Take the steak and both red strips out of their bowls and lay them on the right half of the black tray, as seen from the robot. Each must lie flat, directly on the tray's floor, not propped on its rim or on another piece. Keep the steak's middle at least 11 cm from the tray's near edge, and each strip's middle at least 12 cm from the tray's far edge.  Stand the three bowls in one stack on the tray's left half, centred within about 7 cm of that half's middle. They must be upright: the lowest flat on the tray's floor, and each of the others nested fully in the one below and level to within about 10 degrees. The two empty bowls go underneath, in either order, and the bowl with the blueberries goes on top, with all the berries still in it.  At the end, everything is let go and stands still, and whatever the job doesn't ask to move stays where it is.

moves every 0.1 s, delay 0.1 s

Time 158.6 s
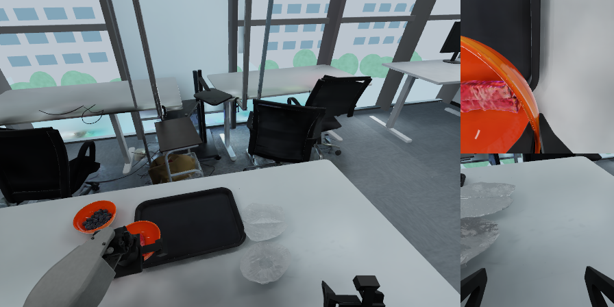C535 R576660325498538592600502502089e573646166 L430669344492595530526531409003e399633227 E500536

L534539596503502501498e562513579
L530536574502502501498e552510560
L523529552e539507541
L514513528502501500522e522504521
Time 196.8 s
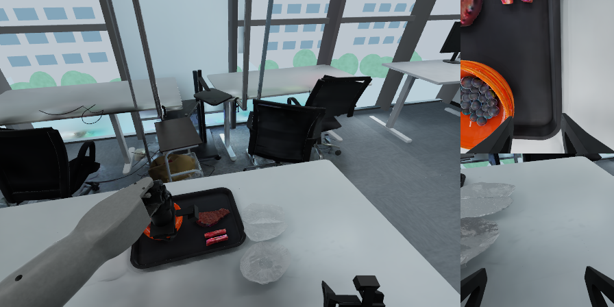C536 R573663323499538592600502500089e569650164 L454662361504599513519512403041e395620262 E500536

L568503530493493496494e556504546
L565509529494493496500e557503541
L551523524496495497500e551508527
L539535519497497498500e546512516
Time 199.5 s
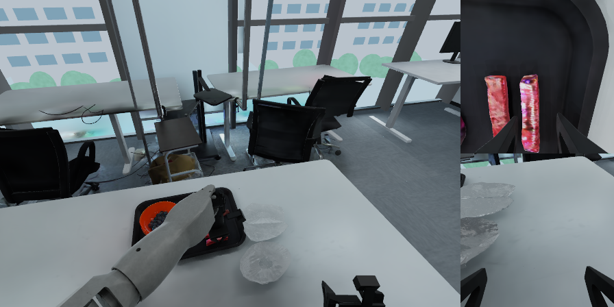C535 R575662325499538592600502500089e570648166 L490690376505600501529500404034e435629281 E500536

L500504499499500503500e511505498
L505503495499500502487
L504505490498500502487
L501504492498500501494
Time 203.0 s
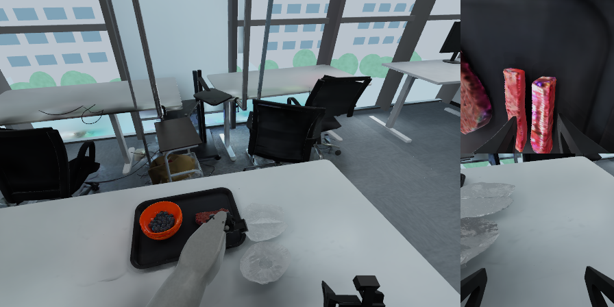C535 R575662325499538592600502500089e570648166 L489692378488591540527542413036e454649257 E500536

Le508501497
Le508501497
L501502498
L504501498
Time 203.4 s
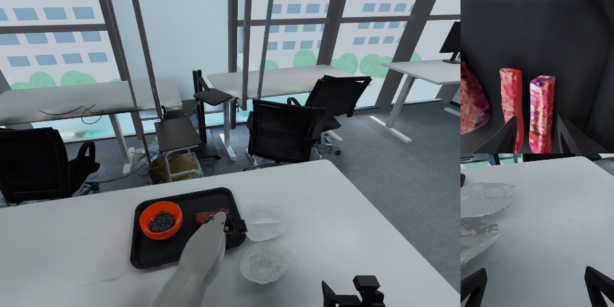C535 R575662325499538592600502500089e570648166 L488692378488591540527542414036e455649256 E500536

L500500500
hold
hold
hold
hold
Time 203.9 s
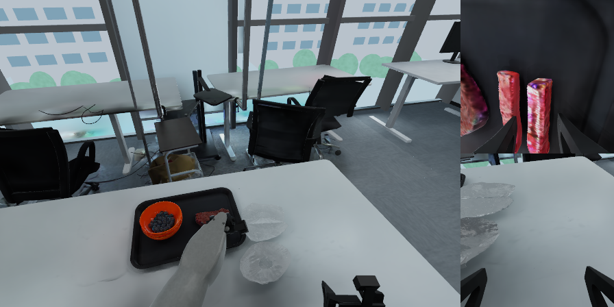C535 R575662325499538592600502500089e570648166 L488692378488591540527542413036e456649256 E500536

hold
L500497501
L499495503
L499494505
L498493506e515500500
L498493506e518500499
L502491506
L504493504
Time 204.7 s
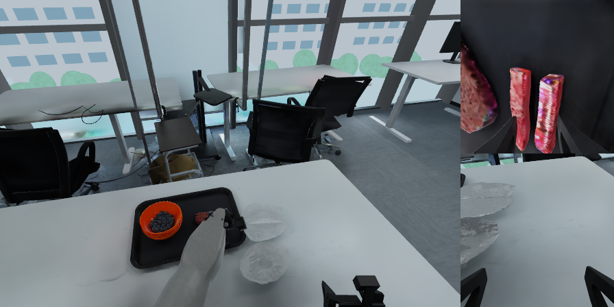C535 R575662325499538592600502500089e570648166 L488690380489591539527541413036e460649256 E500536

L497492507
L495492509e509498503
L495490510e511497503
L498491509
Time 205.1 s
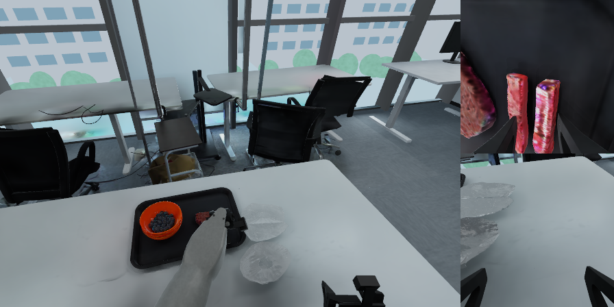C535 R575662325499538592600502500089e570648166 L486690382488591539528541413036e462649257 E500536

L502494507
L498491507
L496486506
L497479505
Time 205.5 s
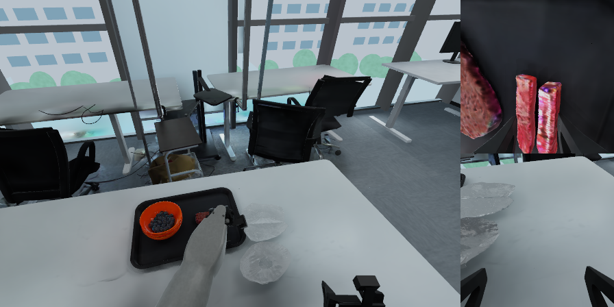C535 R575662325499538592600502500089e570648166 L487690382489592538527540412036e464648258 E500536

L497475505e502498503
L496479506e503498503
L497487506
L498493504
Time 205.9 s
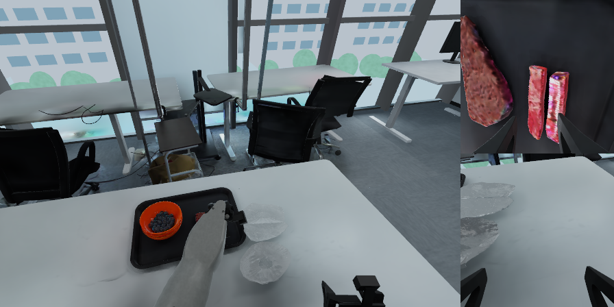C535 R575662325499538592600502500089e570648166 L487685383488592538527540413036e464648258 E500536

L498494503
L498493503
L498493503
L498495503
L499496502
L499497501
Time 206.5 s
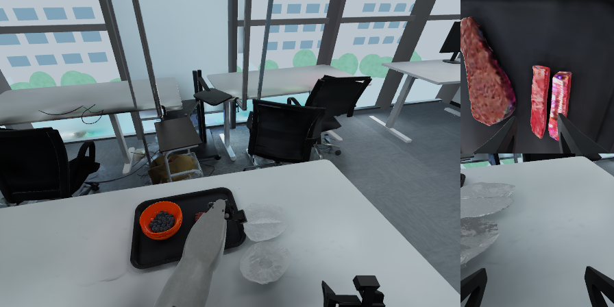C535 R575662325499538592600502500089e570648166 L487684383488591539527540413036e464648259 E500536

L499498500
hold
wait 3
L500502495496500499495
L501504491493500497495
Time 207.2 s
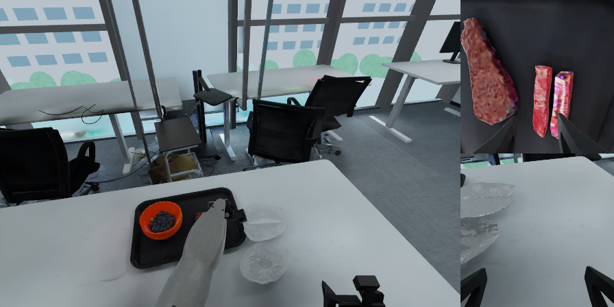C535 R575662325499538592600502500089e570648166 L487684382489592537527538412034e464648259 E500536

L500506491491500496491
L499506493491501495495
L498504498494500497500
L498504500496500498500
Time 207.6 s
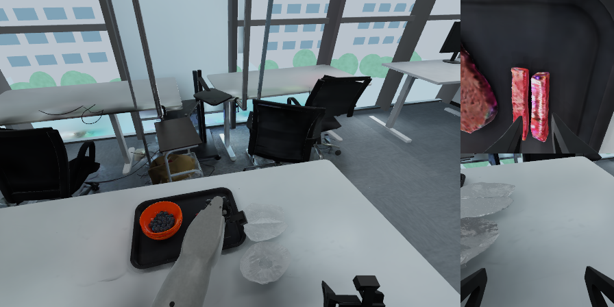C535 R575662325499538592600502500089e570648166 L488686379495596527529527408025e464647260 E500536

L499506500496500498500
L500507499495500498500
L499507499497500499500
L501506501
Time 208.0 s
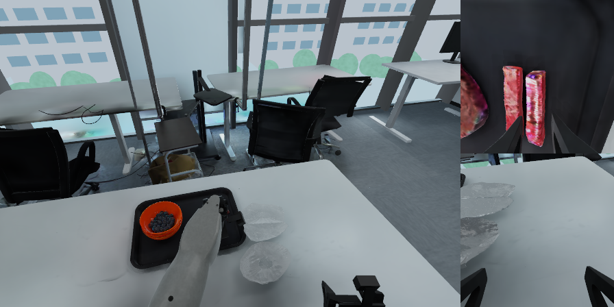C535 R575662325499538592600502500089e570648166 L487689379496598521529522407025e464646262 E500536

L502505500
L502503500
hold
hold
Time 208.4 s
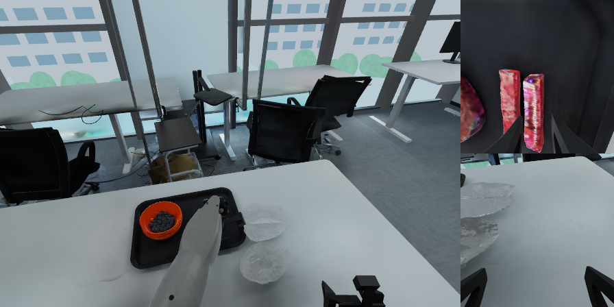C535 R575662325499538592600502500089e570648166 L487690379496598521529521407025e464646262 E500536

hold
L501501499
L501504498
L500505499
L500505499
L500506499
L501505499
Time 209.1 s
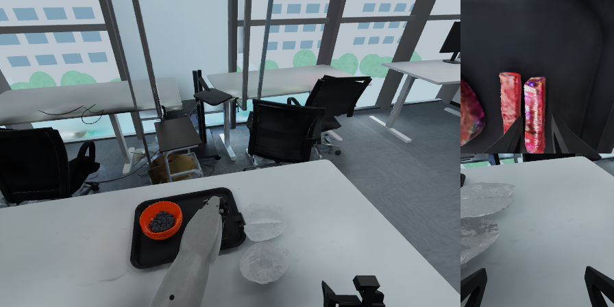C535 R575662325499538592600502500089e570648166 L487691379496597522529522407025e465646262 E500536

L501505498
L500505498
L501505496
L501506493
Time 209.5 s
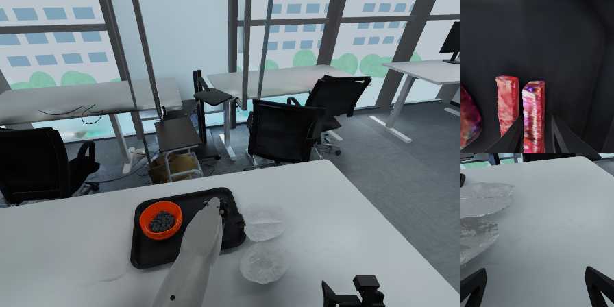C535 R575662325499538592600502500089e570648166 L488693379496597522529522407025e465646262 E500536

L502505491
L502506490
L502507490
L502508489
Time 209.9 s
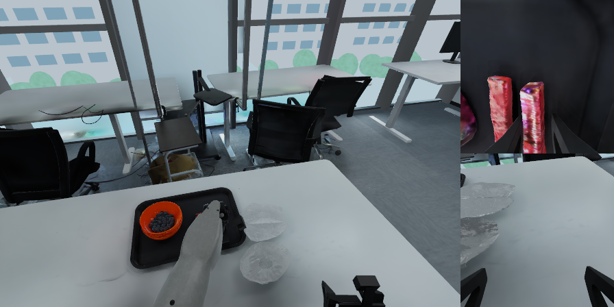C535 R575662325499538592600502500089e570648166 L488693378496597524529524407025e465647260 E500536

L501508491
L500509494e495500499
L500510495e496499501
L500509497
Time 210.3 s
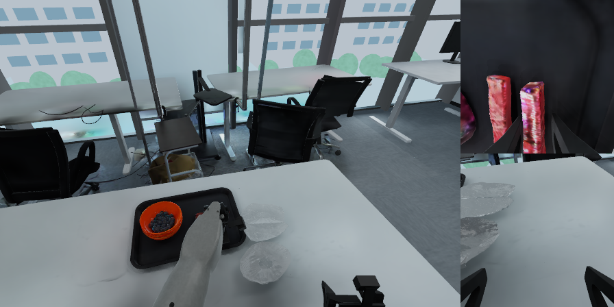C535 R575662325499538592600502500089e570648166 L488693378497597524529524407025e465647260 E500536

L499509498
L499509498
L498508499
L498509499
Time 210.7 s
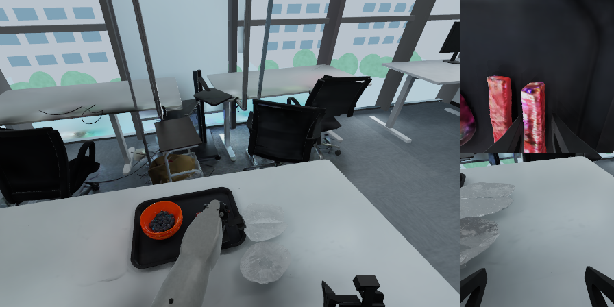C535 R575662325499538592600502500089e570648166 L488693379497597523530523407025e464647261 E500536

L498509499
L497510498
L497509498
L497509498
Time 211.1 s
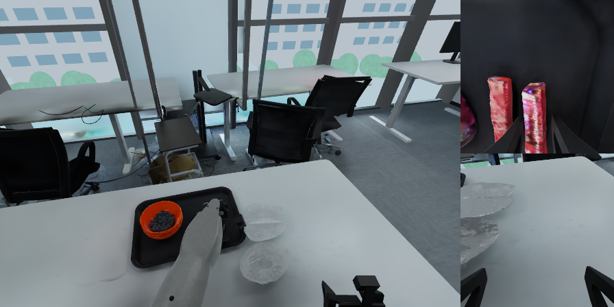C535 R575662325499538592600502500089e570648166 L488693379497597523530523407025e464646262 E500536

L496507499
L496506499
L497506498
L498505497
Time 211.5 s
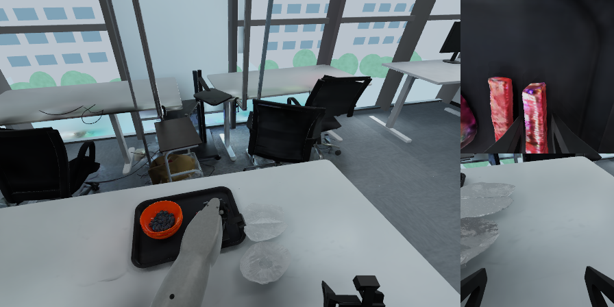C535 R575662325499538592600502500089e570648166 L488693380498597523529522407025e464646262 E500536

L497505497
L497505497
L500500500500500500500
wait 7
L500497500
L500493500
L500490499
L500488498
L500491495
L501494494
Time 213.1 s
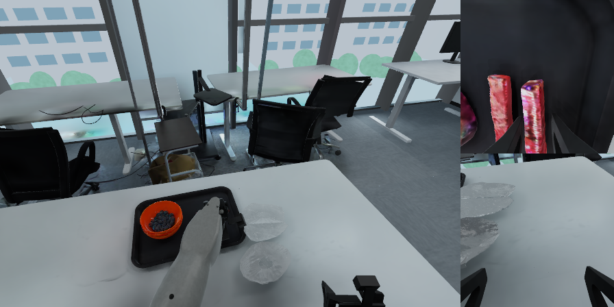C535 R575662325499538592600502500089e570648166 L488691380497597522529522407025e464646262 E500536

L502498493
L501500494
L500498497
L499498498
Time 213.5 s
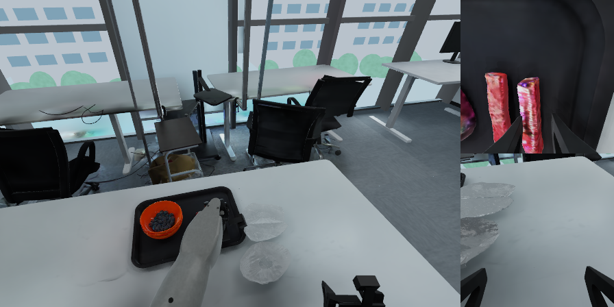C535 R575662325499538592600502500089e570648166 L489691378497597522529522407025e464647261 E500536

L500498498
L500498498
L500498499
hold
hold
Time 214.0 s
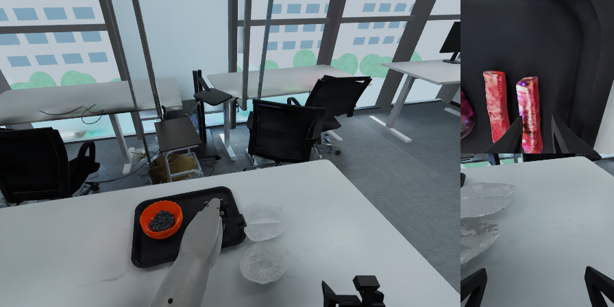C535 R575662325499538592600502500089e570648166 L488691378497597522529522407025e463647261 E500536

L500499500
L500500500
L500501499
L500502499
L500502500
L500502500
L501502500
hold
L501501500
L500502500
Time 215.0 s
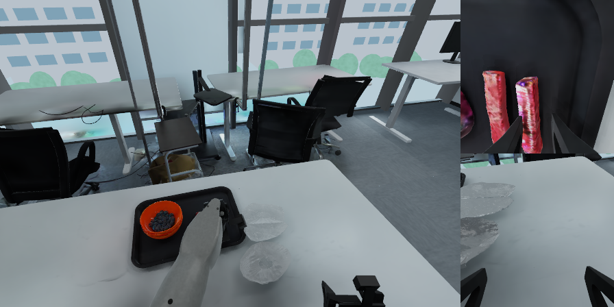C535 R575662325499538592600502500089e570648166 L488691378497597522529522407025e463647261 E500536

L500503500
L501503500
L501503499
L500503499
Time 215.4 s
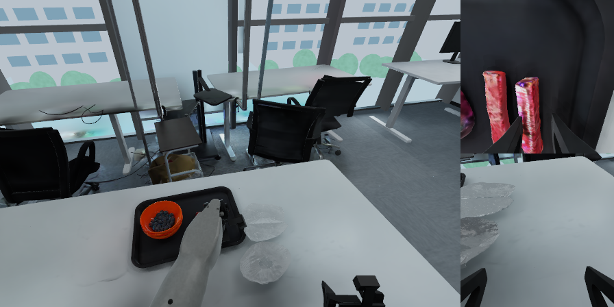C535 R575662325499538592600502500089e570648166 L488692378497597523529523407025e463647261 E500536

L500502499
L501502499
L501502499
L501502499
L501501499
hold
L500500500
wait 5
L499500501
L499501502498500500500
L499502503
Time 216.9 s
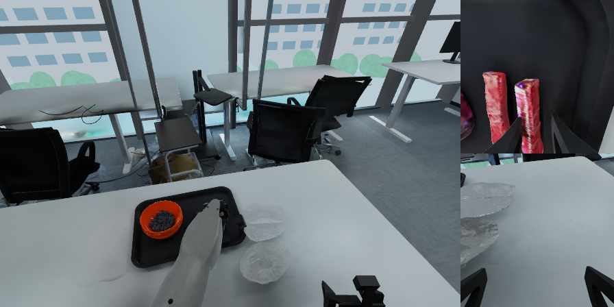C535 R575662325499538592600502500089e570648166 L488692378497597523529523407025e464647261 E500536

L499502503497500499500
L500502502496500498500
L500500500500500500500 B500500500
L500500500500500500500
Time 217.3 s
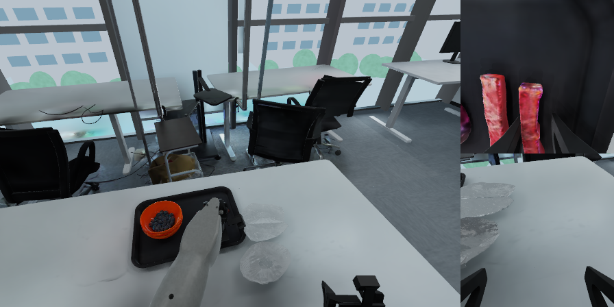C535 R575662325499538592600502500089e570648166 L488693379498598520530519407025e464646263 E500536

hold
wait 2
L499497501
L500496501
L500493502
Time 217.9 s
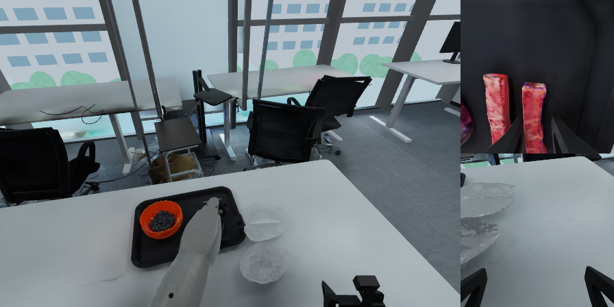C535 R575662325499538592600502500089e570648166 L488693379498598520530520407025e464646263 E500536

L500490503
L499484504
L499479504
L499470503502500501520
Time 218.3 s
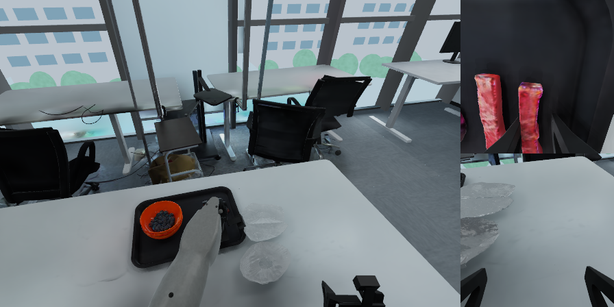C535 R575662325499538592600502500089e570648166 L488693377498599516529516406025e463645263 E500536

L499460504503500501520
L499469506503500500511
L498483507503500500500
L498493505
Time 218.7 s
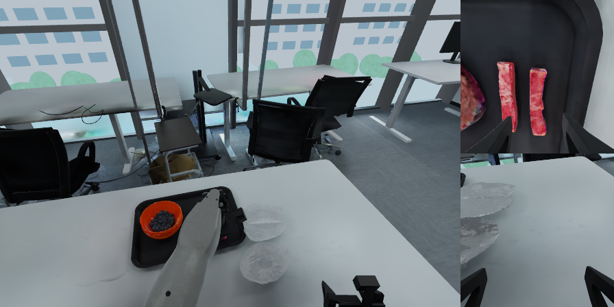C535 R575662325499538592600502500089e570648166 L489683378499598518529518406044e462645264 E500536

L498495504
L498495503
L498494503
L499495503
L499497502
L500497501
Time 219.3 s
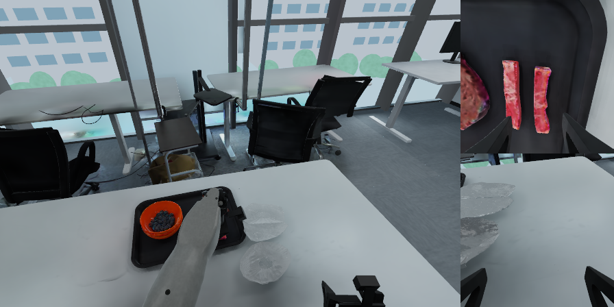C535 R575662325499538592600502500089e570648166 L488683378498598518529518406044e461645264 E500536

L500498501
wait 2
L498483493503500500510
L496467486505500499510
L488453476507501498518
L482451471507501498514
L466463466506501498513
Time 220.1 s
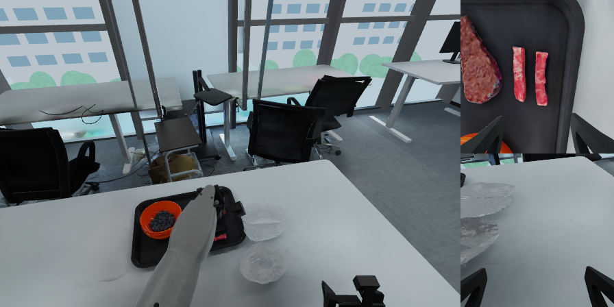C535 R575662325499538592600502500089e570648166 L485665371501596528528526408065e454648258 E500536

L452475466504500499507
L443489464502500500506
L442497465
L443498465501500500500
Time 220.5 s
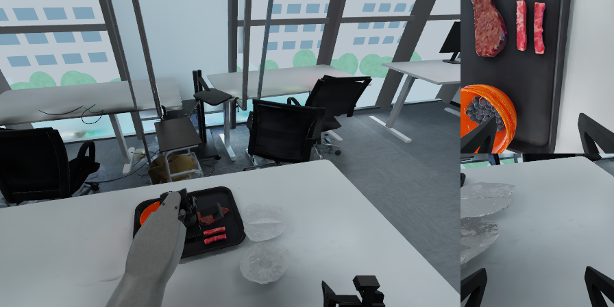C535 R575662325499538592600502500089e570648166 L464657359502594533529531410073e439650246 E500536

L444497466e445494462
L444495466501501501505e440489461
L439495464501501501505e438485457
L435492466e444483456
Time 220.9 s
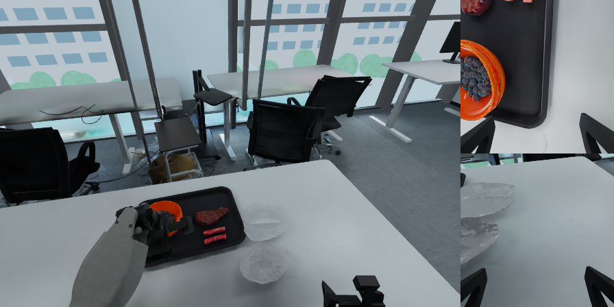C535 R575662324499538592600502500089e570648166 L448655349504594535529532410076e425649234 E500536

L441496467501500502500e451482457
L459499474
L474501480
L490502489e484490485
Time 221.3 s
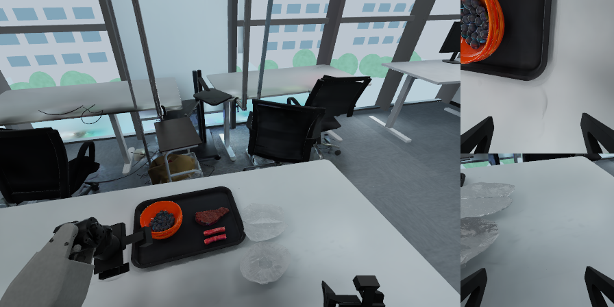C535 R575662325499538592600502500089e570648166 L425653338502593537529534411077e407644220 E500536

L498501496e487492493
L498500498
hold
hold
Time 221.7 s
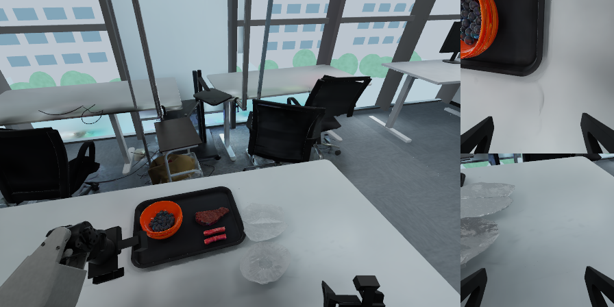C535 R575662325499538592600502500089e570648166 L424653337503593536528534410077e404642218 E500536

hold
hold
hold
hold
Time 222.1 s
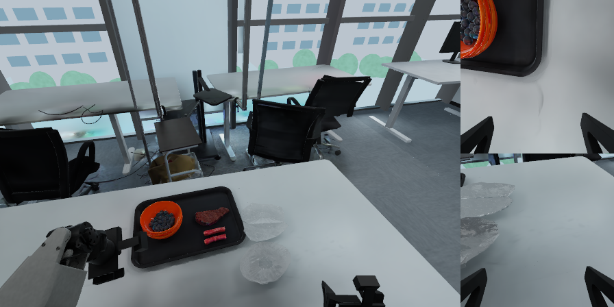C535 R575662325499538592600502500089e570648166 L425653337503593536528534410077e404642218 E500536

hold
hold
hold
hold
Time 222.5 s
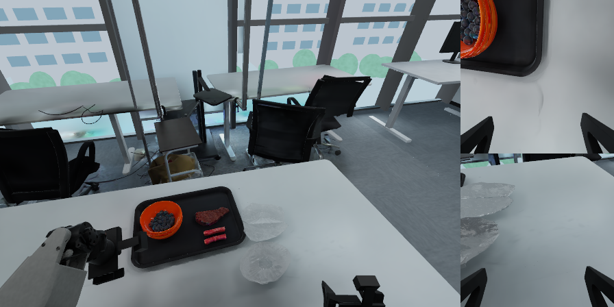C535 R575662325499538592600502500089e570648166 L424653337503593536528534410077e404642218 E500536

hold
hold
hold
hold
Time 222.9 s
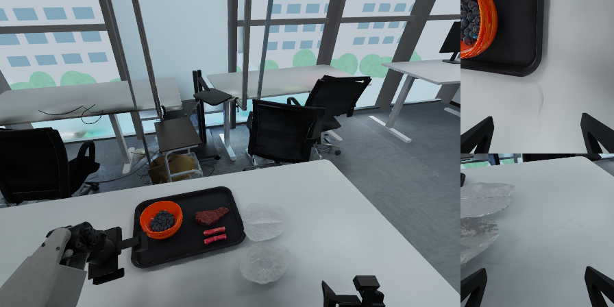C535 R575662325499538592600502500089e570648166 L424653337503593536528534410077e404642218 E500536

done
